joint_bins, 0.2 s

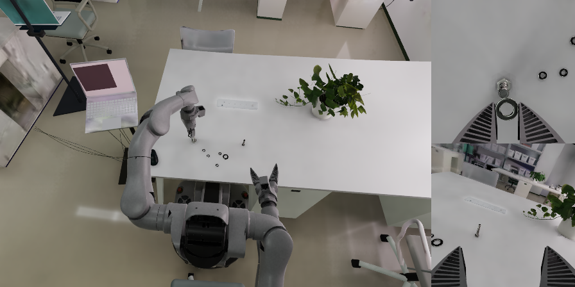R joints -156 5 5 -168 -20 -24 16, 362 -259 197, 93 -1 -37, 12 -94 32, 119. L joints -24 8 139 -56 -82 55 -48, 593 159 103, -1 0 -100, -82 -57 1, 33. Camera -170 -23 1293, 51 2 -86, 8 -100 3

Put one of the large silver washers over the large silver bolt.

128 128 128 128 128 128 128 253 130 121 134 135 137 113 117 59
